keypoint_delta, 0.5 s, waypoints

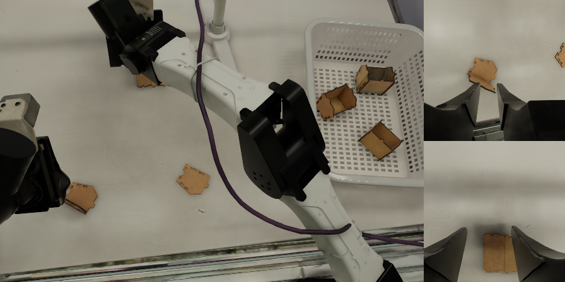R -97 681 470, -12 68 72, 99 2 15, 59. L -196 598 163, 13 77 62, 98 -21 6, 22. Camera 719, 8 93 37, 100 -9 0

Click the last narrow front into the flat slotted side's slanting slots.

R503523503495504494504504496 L501499501494503498503501498
